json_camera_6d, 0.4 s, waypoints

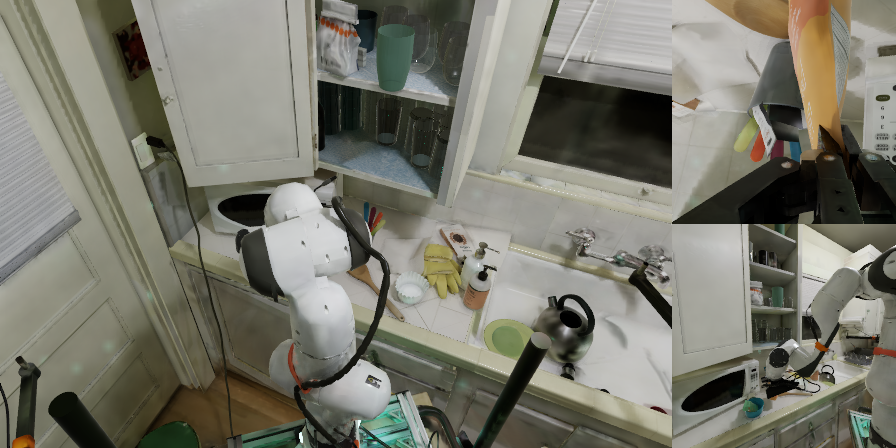R -59 69 1395, 50 6 86, -82 -28 50, 6. Camera 1193, 0 -73 -68
{"arm": {"position": [-0.059, 0.069, 1.395], "rotation": [-0.269, 0.959, 0.089, -0.823, -0.277, 0.496], "gripper": 0.006}}

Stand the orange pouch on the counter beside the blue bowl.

{"arm": {"position": [-0.066, 0.092, 1.439], "rotation": [-0.285, 0.954, 0.095, -0.828, -0.295, 0.477], "gripper": 0.000}}
